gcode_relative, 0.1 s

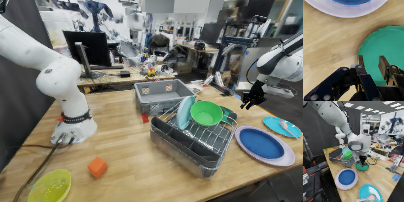R 602 -138 115, 8 17 -98, 35 92 18, 30. Camera 187 577 536, 80 -24 -55, -27 -96 2

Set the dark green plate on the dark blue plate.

G91 G1 X1.4 Y-3.4 Z-2.4 A0.3 B0.0 C-0.5 S29.7
